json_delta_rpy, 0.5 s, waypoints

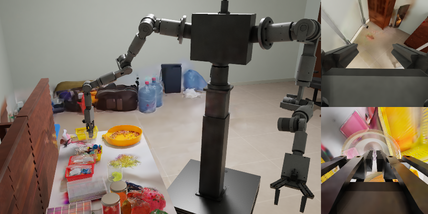R 269 -832 54, 0 0 -100, -92 -39 0, 8. L 699 463 223, 74 -1 -67, -2 -100 0, 74. Base. Camera 1671 423 930, -84 -42 -34, -45 89 0

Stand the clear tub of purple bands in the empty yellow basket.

{"right": {"position": {"x": 1.1, "y": 3.3, "z": 59.0}, "rotation": {"roll": 0.1, "pitch": 0.2, "yaw": 0.1}, "grip": 0.33}, "left": {"rotation": {"roll": -0.1, "pitch": 0.0, "yaw": 0.0}}}
